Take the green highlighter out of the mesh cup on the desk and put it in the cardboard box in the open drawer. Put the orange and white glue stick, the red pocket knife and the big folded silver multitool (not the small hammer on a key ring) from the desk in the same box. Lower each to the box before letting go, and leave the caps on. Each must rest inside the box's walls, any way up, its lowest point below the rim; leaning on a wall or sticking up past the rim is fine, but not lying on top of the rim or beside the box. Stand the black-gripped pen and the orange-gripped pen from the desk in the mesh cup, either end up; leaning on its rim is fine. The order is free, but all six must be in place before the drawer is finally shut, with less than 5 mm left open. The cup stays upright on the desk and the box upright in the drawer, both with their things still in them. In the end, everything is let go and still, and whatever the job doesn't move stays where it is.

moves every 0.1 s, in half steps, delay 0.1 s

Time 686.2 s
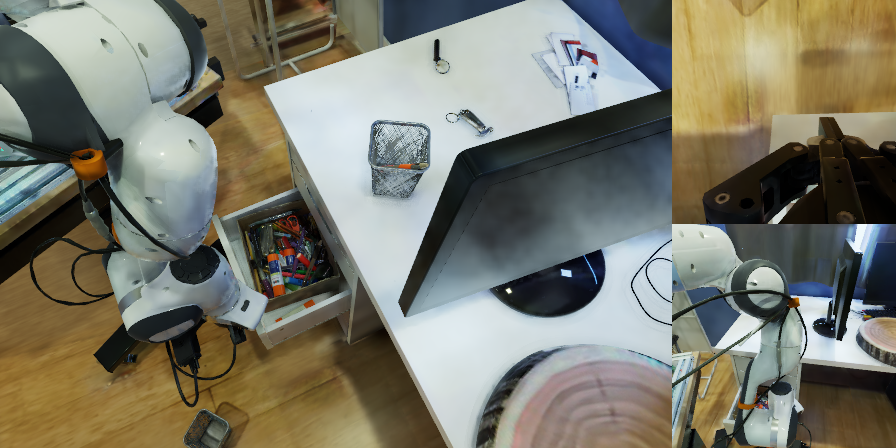C562 R446738311499600499457500590000e443575330

hold
hold
R503496502
R502496504
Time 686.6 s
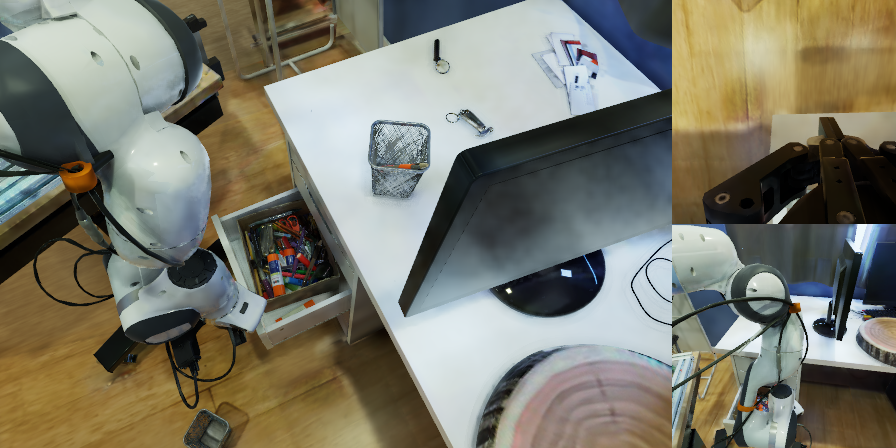C562 R446739311500600500457500590000e442576328

R501496503
R498496503
R498496503
R496496502
R496496502
R496496502
R499496502
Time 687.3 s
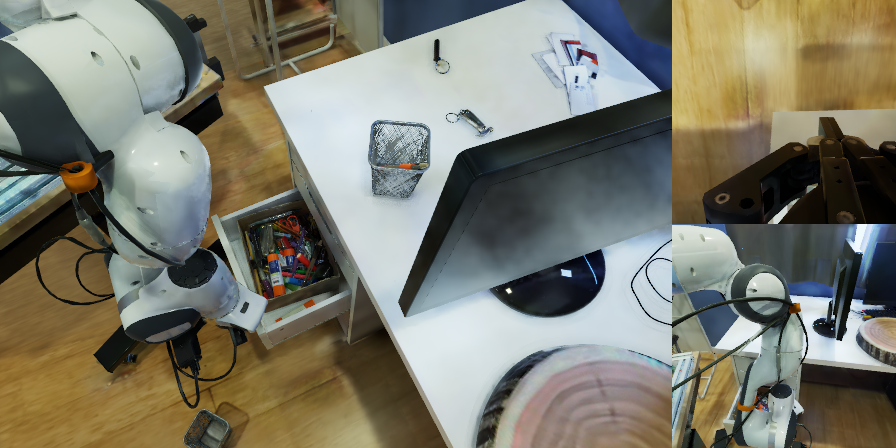C562 R446739311501600500457500590000e442576329

hold
hold
R499496497
R499496497
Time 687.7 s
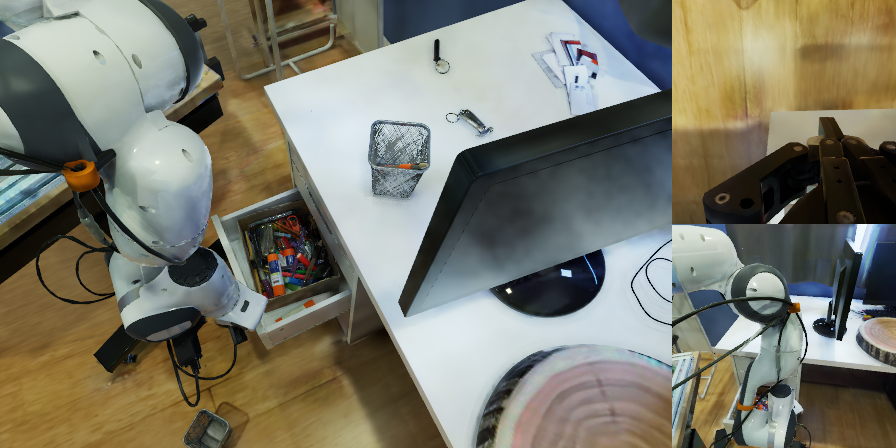C562 R446739312501600500457500590000e442575329

R498496496
R525496509503500495500
R551496521505500489500
R575498535509500482500
R590502542511500479500e484506480
R576506533509502482500e482508476
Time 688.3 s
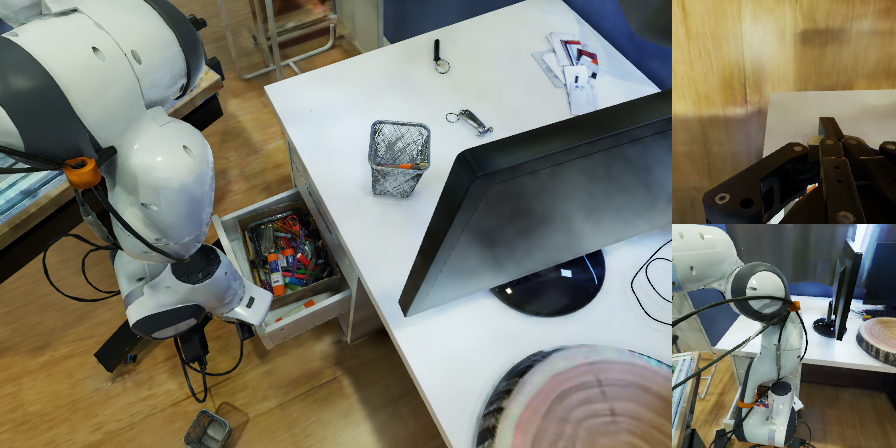C562 R451737314505600502457500590000e442575329

R597506542511502476500
R610504548513502473500
R597504542512500474500e474518471
R603504543513500473500e470524466
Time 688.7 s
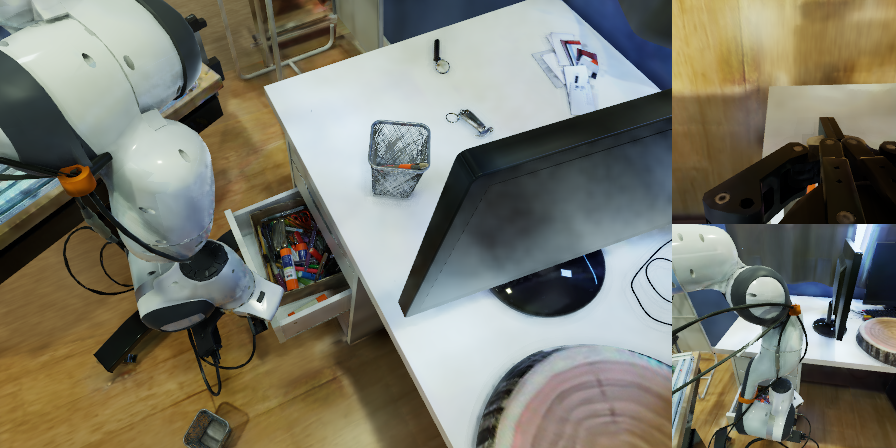C562 R459738318511599505457500590000e441575328

R607506544515502469500
R591506533512502474500
R595508533513502473500
R601510535511502472500
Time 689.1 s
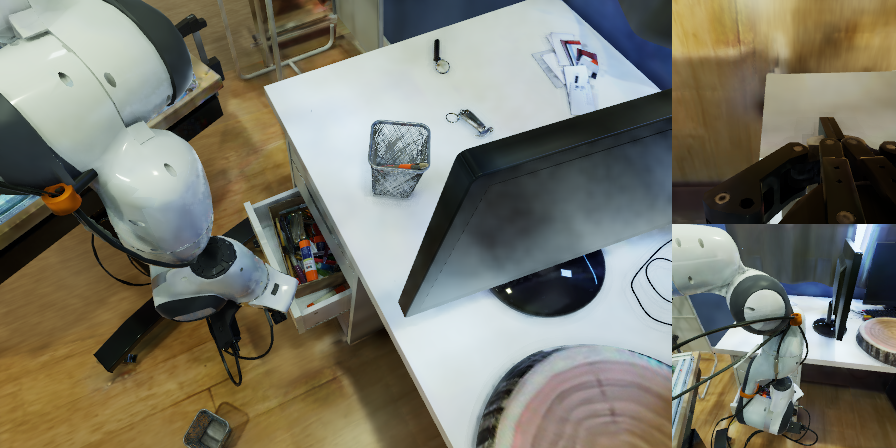C562 R470737324520597511457499590000e439576325

R588512529510502473500
R598512533511500472500e456554472
R606510538512500470500e450562467
R592510531512502474500
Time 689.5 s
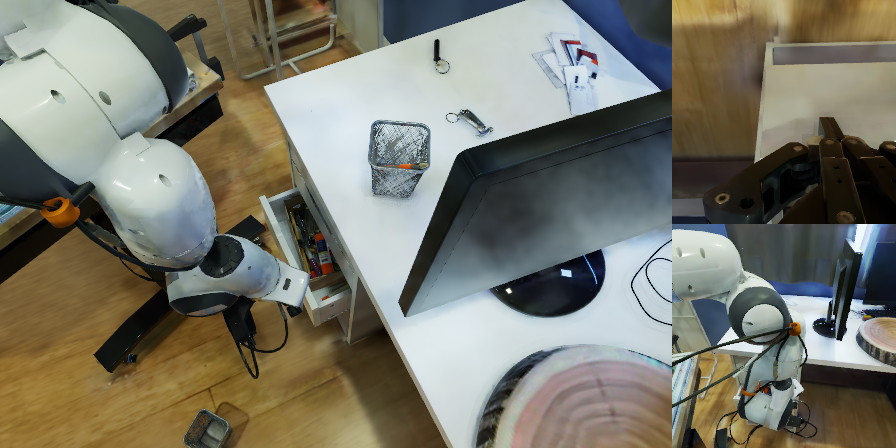C562 R480737329529595514457499590000e437579323

R590510527509504479500
R583512523505502484500
R565514514502502489500
R562514512501502491500
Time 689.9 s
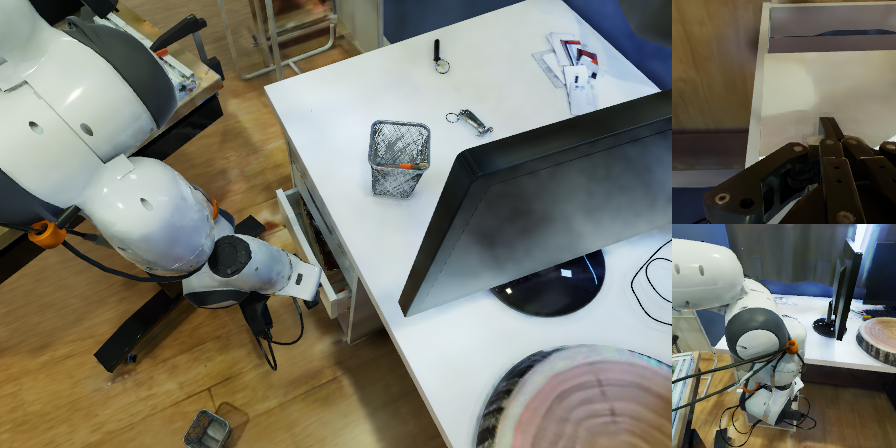C562 R490736334536591518457499590000e433583321

R557514511502502494500e487532501
R554514509e489530502
R547514505
R543514504
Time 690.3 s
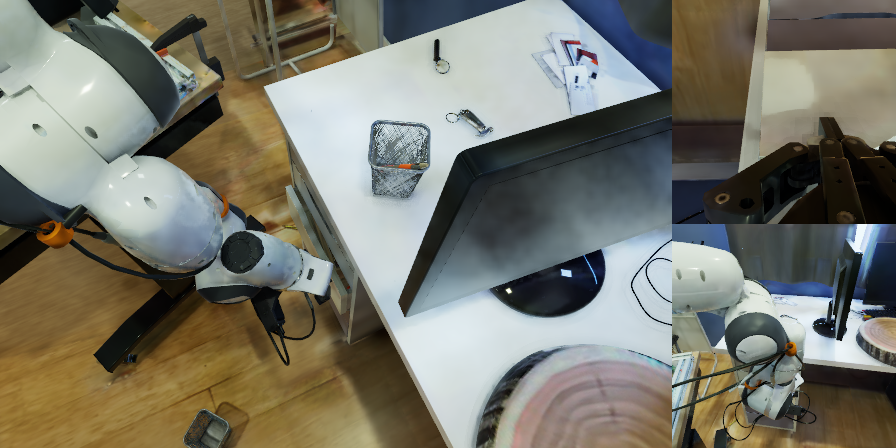C562 R495736337537591519456499590000e434584321

R539514502
R538514501
R538514501
R538514501
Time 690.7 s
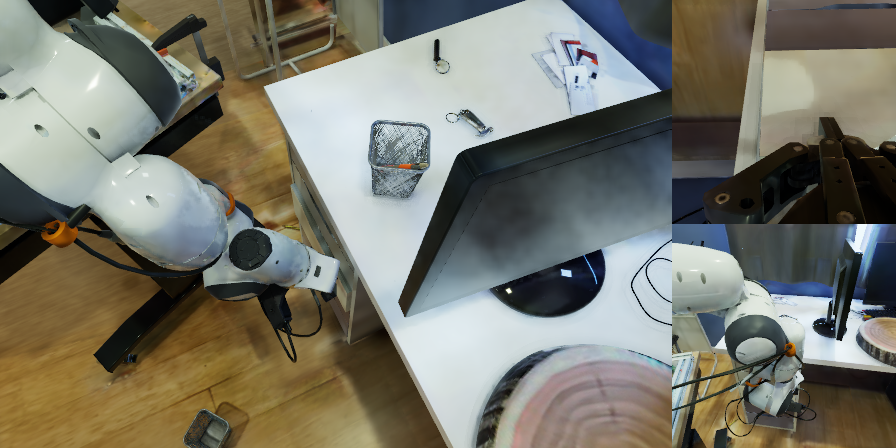C562 R498736338538590520456499590000e434585322

R538514501
R534514499
R529514495
R525514495
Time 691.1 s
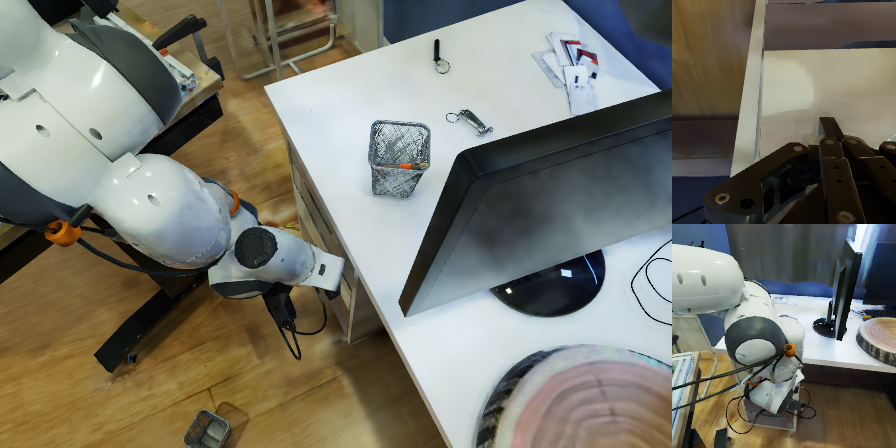C562 R500736339538590520456499590000e434585322

R523514494
R523514494
R523514494
R523512494
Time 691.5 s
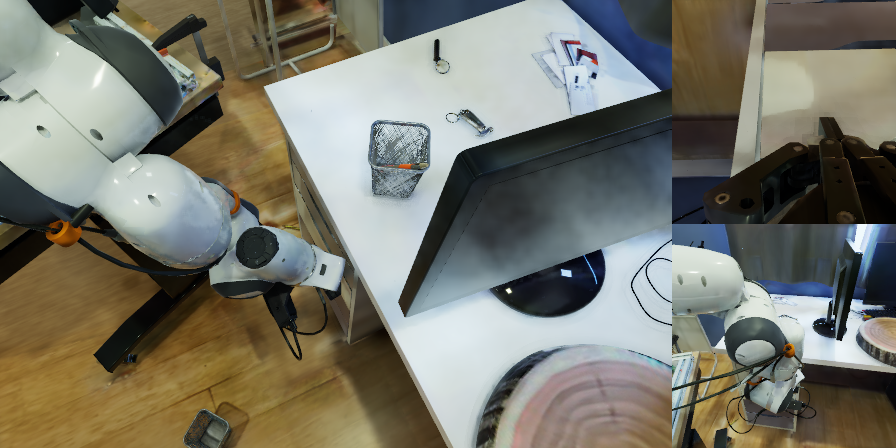C562 R501737339538590520456499590000e434586322

R522506495
R521500497
R519496500
R518492502
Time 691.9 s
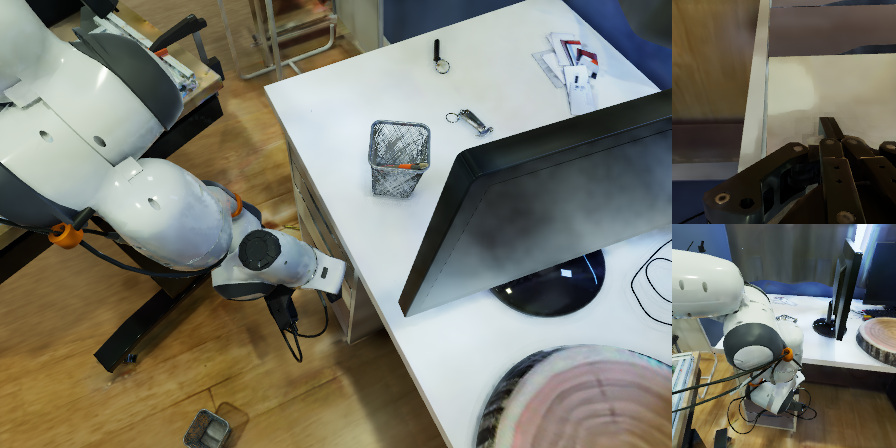C562 R501739338538591519457499590000e433588323

R518490502
R517490504
R517490504
R517490504
R517490504
R517490504
R517490504
R491484492501500496514
R464478479501500496507
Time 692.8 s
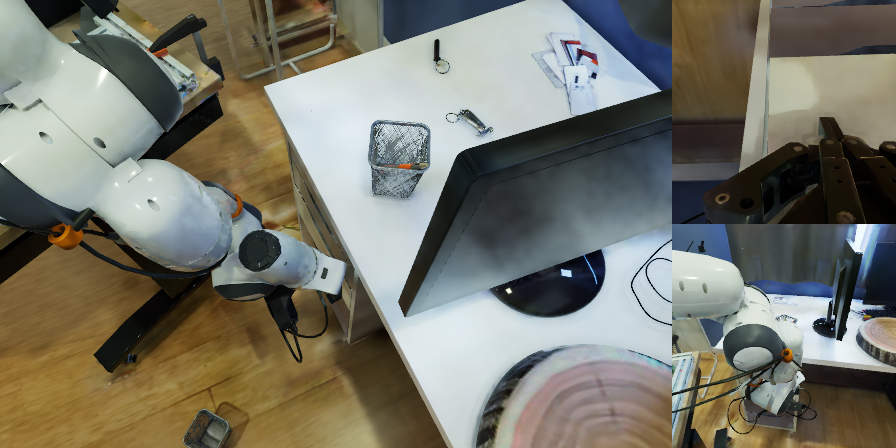C562 R501739338538591519457499590000e433588323

R463480480501500496505
R427458469498498503525
R391440458495498511530
R376404448491498525540
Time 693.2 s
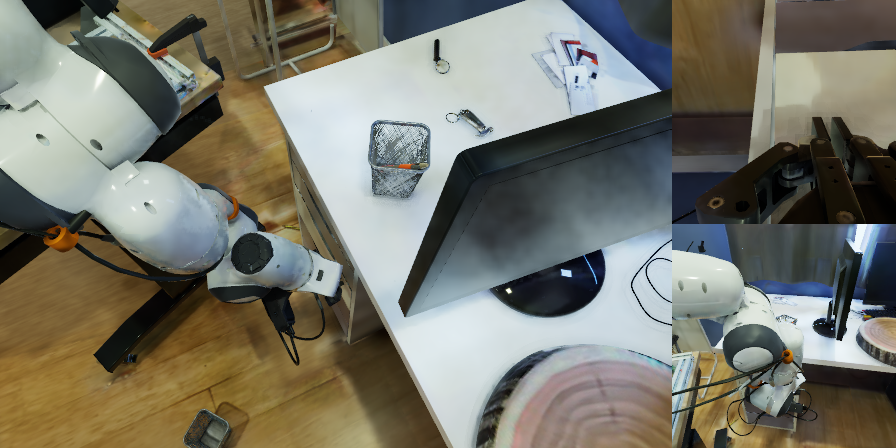C562 R500738336541589518458500591015e433587322

R395410456491498525540e537356491
R403382458486498532537
R411382468486498532540
R403384473487498535540
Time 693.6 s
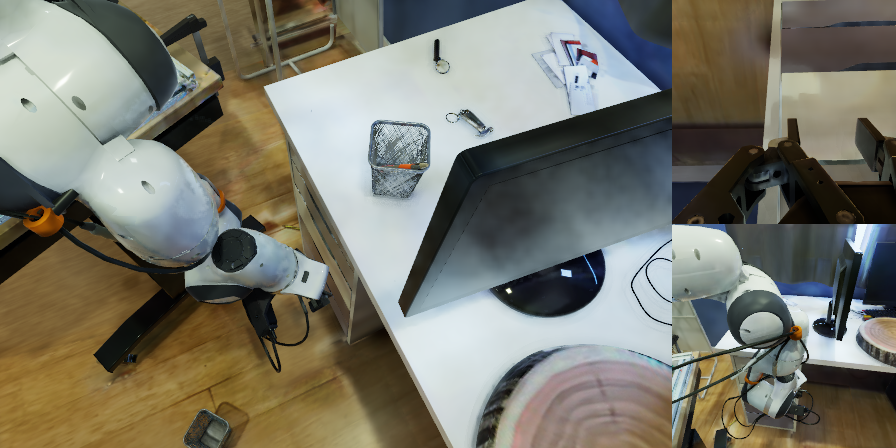C562 R492729331535592515458501591051e436574321

R413410476489500531532
R423434479492502523523
R432456480495504518514
R439472480497506515505
